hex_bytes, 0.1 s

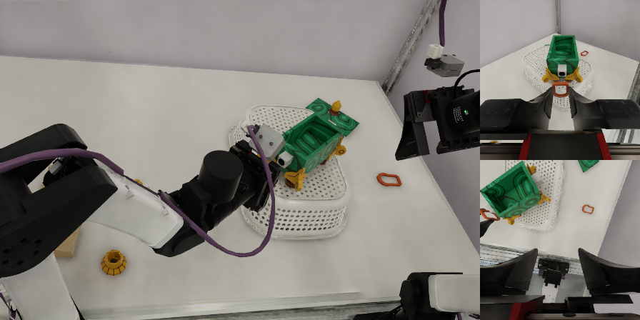R 413 464 537, -19 82 54, 94 0 33, 90. L 160 569 529, 63 8 77, 78 0 -63, 34. Camera 731, 14 71 69, 98 -19 0

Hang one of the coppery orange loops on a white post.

80080080080080080000080480B801800800800FFF
